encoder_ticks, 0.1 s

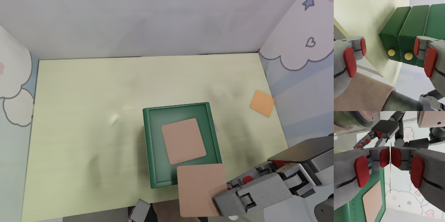R joints -78 101 -95 125 83 -116 53, 179 -28 290, -33 91 -25, 5 28 96, 10. L joints -94 -93 -74 -92 27 147 121, 139 136 91, 75 -50 -44, 36 -24 90, 106. Camera 285 102 629, 26 -14 -95, -11 -99 12
1161,3193,965,3467,2992,727,2646,10,978,984,1209,998,2361,3721,3430,106

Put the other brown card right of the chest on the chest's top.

1290,3196,895,3431,2918,740,2806,10,981,984,1210,998,2362,3719,3429,106
